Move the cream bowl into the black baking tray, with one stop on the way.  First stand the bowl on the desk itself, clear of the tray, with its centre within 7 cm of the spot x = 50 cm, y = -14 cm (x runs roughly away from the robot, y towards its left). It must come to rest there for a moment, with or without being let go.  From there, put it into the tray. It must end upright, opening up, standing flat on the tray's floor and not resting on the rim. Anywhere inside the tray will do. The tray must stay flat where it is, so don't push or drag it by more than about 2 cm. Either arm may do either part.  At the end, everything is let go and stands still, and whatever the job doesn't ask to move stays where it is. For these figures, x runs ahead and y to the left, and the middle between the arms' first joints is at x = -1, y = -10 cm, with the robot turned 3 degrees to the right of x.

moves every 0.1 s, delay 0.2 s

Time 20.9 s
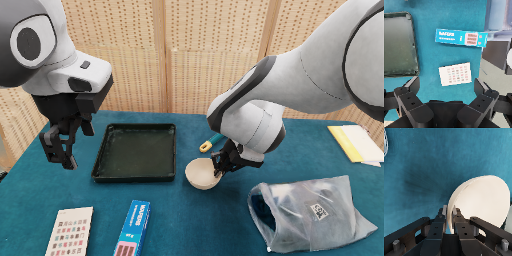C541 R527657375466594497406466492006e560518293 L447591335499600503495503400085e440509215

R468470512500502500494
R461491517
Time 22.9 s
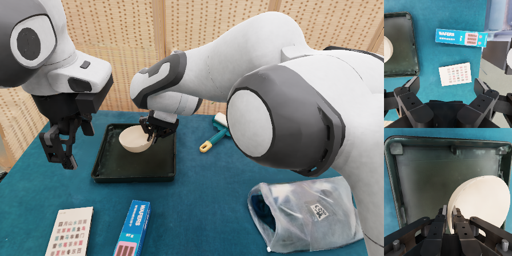C541 R470649402466594500406466500006e537540306 L447591335499600503495503400085e440509215

R497512502
R497507502
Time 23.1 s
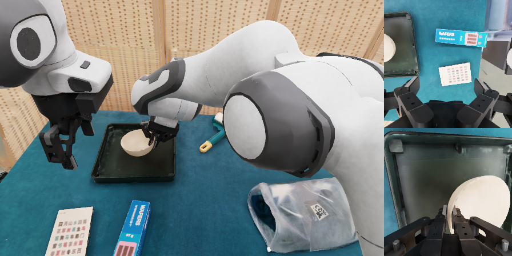C541 R470654403466594500406466500006e537542308 L447591335499600503495503400085e440509215

R498507502
R498506501
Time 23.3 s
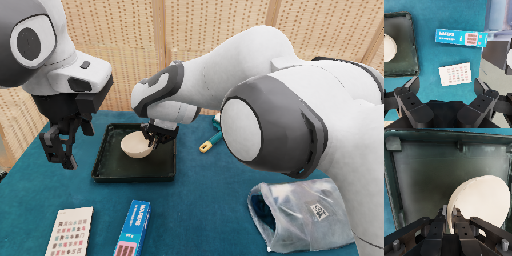C541 R470657403466594500406466500006e536544308 L447591335499600503495503400085e440509215

R499508501e494505500
R499508501e494505500
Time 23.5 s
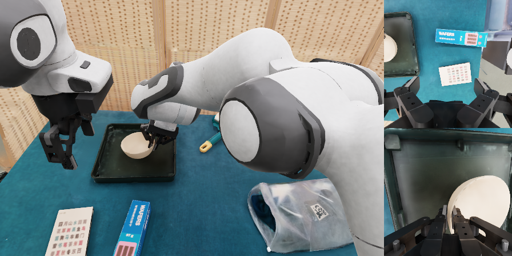C541 R470657403466594500406466500006e536545309 L447591335499600503495503400085e440509215

R499508501
R499507501
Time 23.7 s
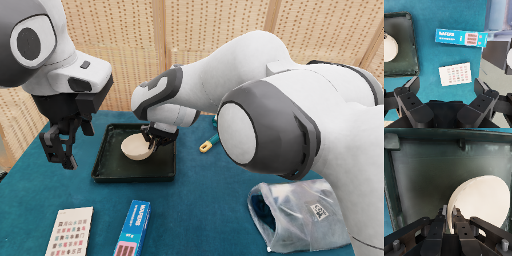C541 R470659403466594500406466500006e536545309 L447591335499600503495503400085e440509215

R500504502
R499502502
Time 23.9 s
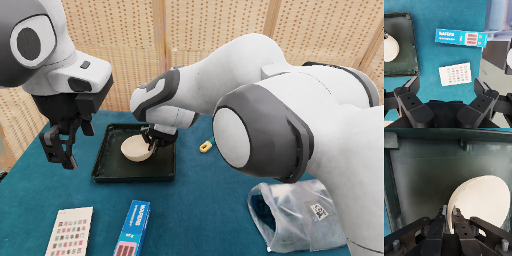C541 R469660403466594500406466500006e535546309 L447591335499600503495503400085e440509215

R500503501
R500503501
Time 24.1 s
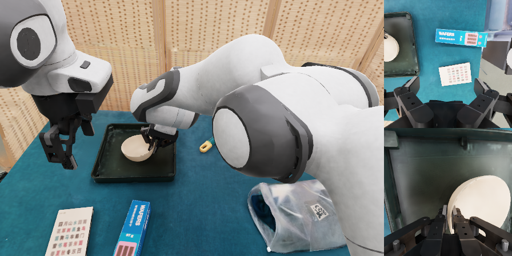C541 R469660403466594500406466500006e535546309 L447591335499600503495503400085e440509215

R500502501
R500502501
R500502501
R500502500
hold
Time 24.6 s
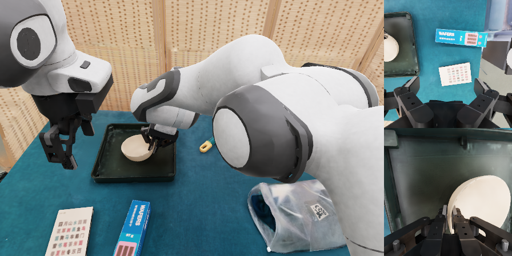C541 R469660403465594500406465500006e535546309 L447591335499600503495503400085e440509215

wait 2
R500500500500501500530
R500499500500501500530
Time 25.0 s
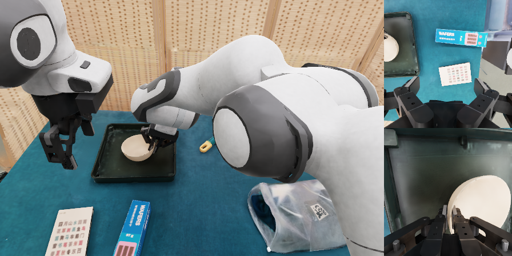C541 R469661403465594500406465500006e535547309 L447591335499600503495503400085e440509215

R500499500500500500528
R499497499500500500518
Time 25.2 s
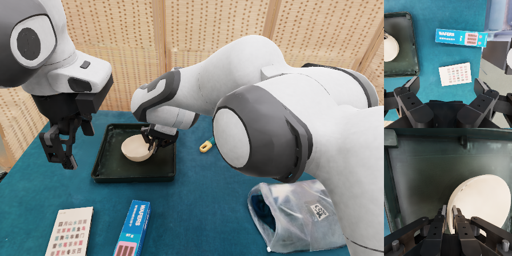C541 R469661403465594500406465501013e535547309 L447591335499600503495503400085e440509215

R503486499500500500509
R507476499
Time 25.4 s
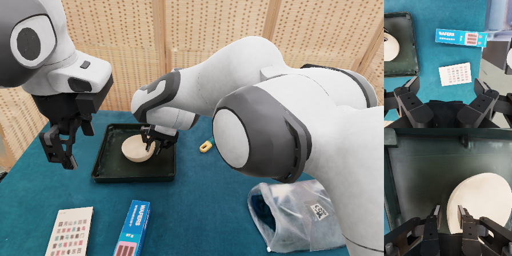C541 R470661403465594500406465501036e535547309 L447591335499600503495503400085e440509215

R515457499499500500540
R520449499499500499540
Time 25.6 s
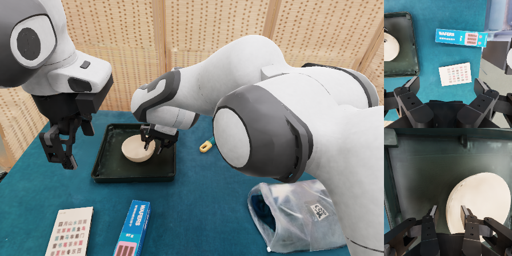C541 R470657404465594501406465501036e536544308 L447591335499600503495503400085e440509215

R521444498499500499540
R520446497499500499536
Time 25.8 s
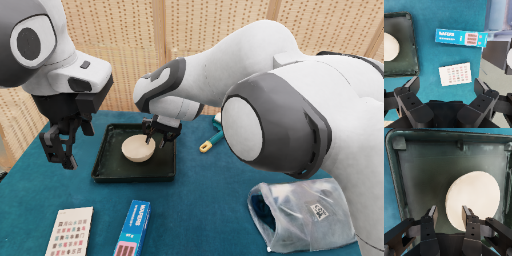C541 R473650404465594501406465501044e537540306 L447591335499600503495503400085e440509215

R515458497500500500526
R513468498500500500517
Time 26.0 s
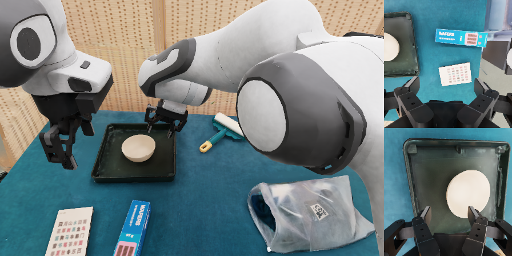C541 R478636404465594500406465501068e541532302 L447591335499600503495503400085e440509215

R507486497500500500508
R502495498
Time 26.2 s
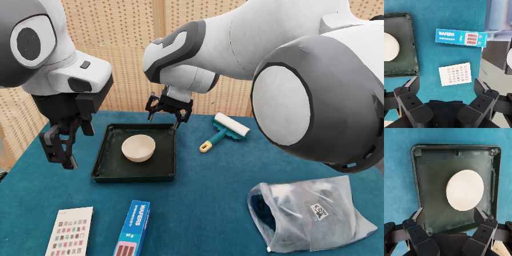C541 R480630404465594501406465501081e542529300 L447591335499600503495503400085e440509215

hold
R500498499
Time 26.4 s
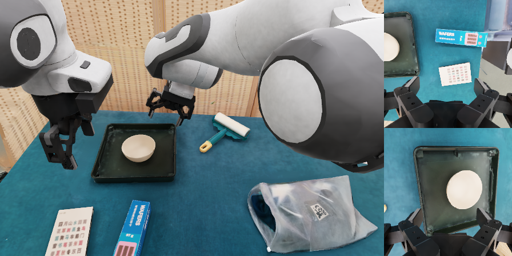C541 R481628403465594501406465501085e543528299 L447591335499600503495503400085e440509215

R500497499
R501497499
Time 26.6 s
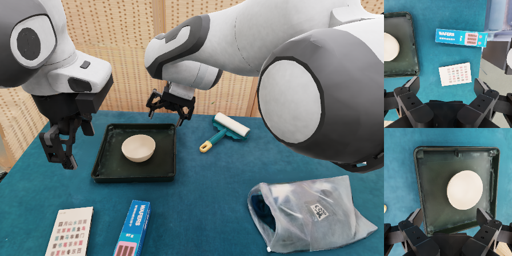C541 R481628403465594501406465501085e543528299 L447591335499600503495503400085e440509215

R501498499
hold
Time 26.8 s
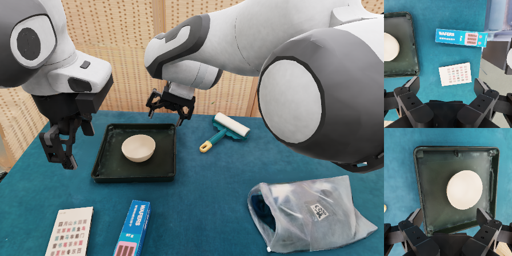C541 R481628403465594501406465501085e543528299 L447591335499600503495503400085e440509215

hold
hold
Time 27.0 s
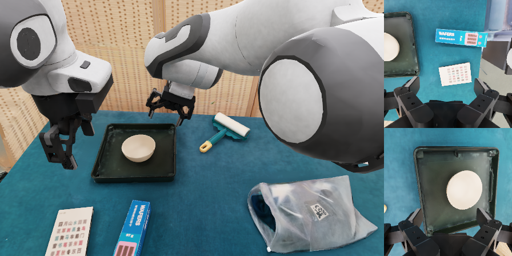C541 R481628403465594501406465501085e543528299 L447591335499600503495503400085e440509215

hold
hold
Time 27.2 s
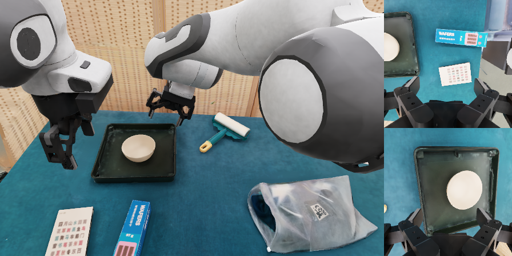C541 R481628403465594501406465501085e543528299 L447591335499600503495503400085e440509215

hold
hold
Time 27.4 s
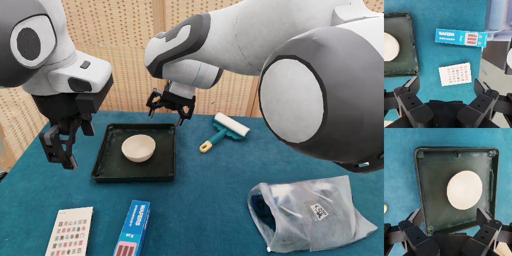C541 R481628403465594501406465501085e543528299 L447591335499600503495503400085e440509215

hold
hold
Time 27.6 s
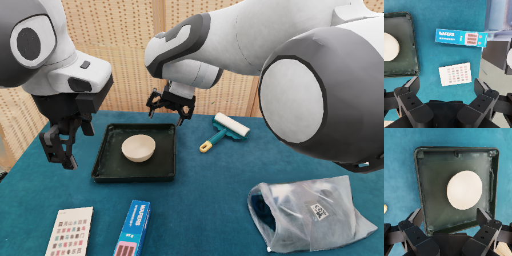C541 R481628403465594501406465501085e543528299 L447591335499600503495503400085e440509215

hold
hold
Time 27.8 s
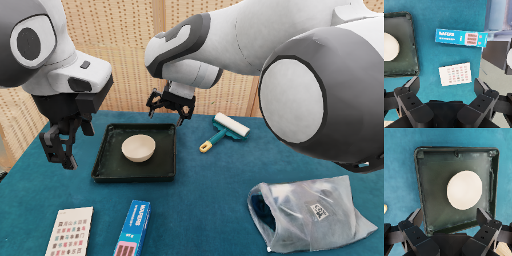C541 R481628403465594501406465501085e543528299 L447591335499600503495503400085e440509215

hold
hold
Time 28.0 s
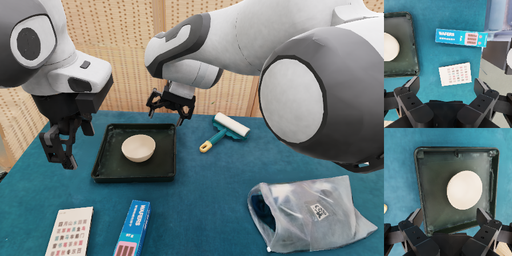C541 R481628403465594501406465501085e543528299 L447591335499600503495503400085e440509215

done
